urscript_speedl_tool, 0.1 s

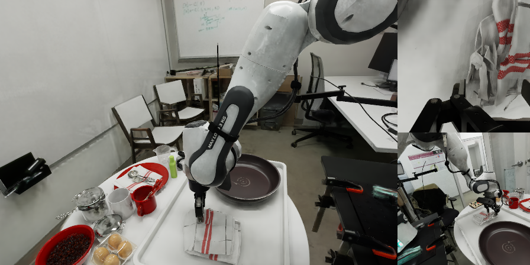R -29 574 488, -1 100 -9, -8 -9 -99, 70. Camera 627, -3 45 89, 100 7 0

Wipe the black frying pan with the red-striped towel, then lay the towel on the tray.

speedl(in_tool([0.022, 0.023, -0.156, 0.00, 0.00, 0.00]), a=5)
rq_move(25)
